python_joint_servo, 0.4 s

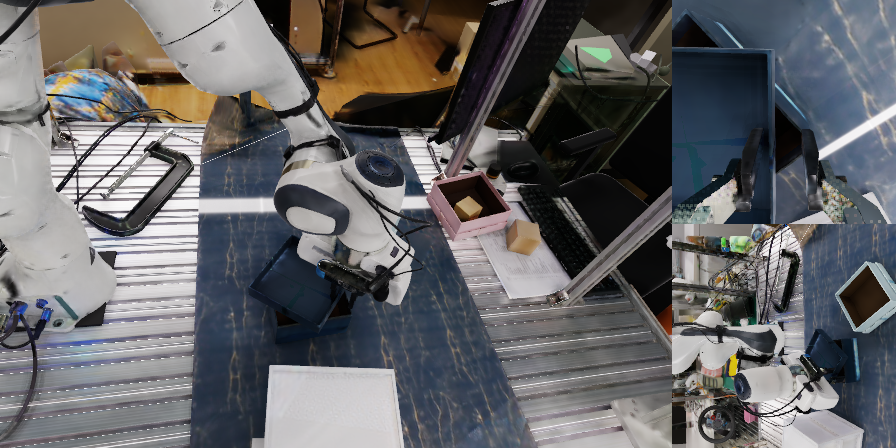R joints 11 14 -23 -135 10 148 -29, 505 -116 96, 0 1 -100, 80 -60 0, 28. Camera 317 -508 773, 22 63 -74, 97 -17 15
arm.servo_j([0.190, 0.246, -0.401, -2.353, 0.180, 2.588, -0.501])
arm.gripper.move(0.028)

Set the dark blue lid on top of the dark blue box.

arm.servo_j([0.224, 0.159, -0.429, -2.352, 0.065, 2.495, -0.436])
arm.gripper.move(0.068)
